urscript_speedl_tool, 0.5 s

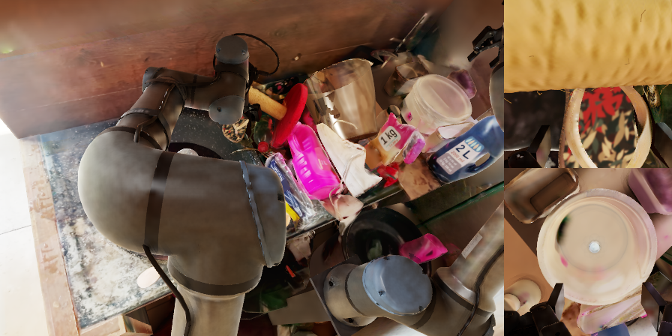R 832 514 742, 0 100 0, 99 0 -17, 71. L 106 771 599, 19 97 12, 94 -15 -30, 88. Camera 794, 17 86 48, 98 -20 0

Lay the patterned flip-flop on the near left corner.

speedl(in_tool([0.000, 0.000, 0.000, 0.00, 0.00, 0.00]), a=5) # right
rq_move(52) # right
speedl(in_tool([0.000, -0.001, 0.000, 0.00, 0.00, 0.00]), a=5) # left
rq_move(83) # left
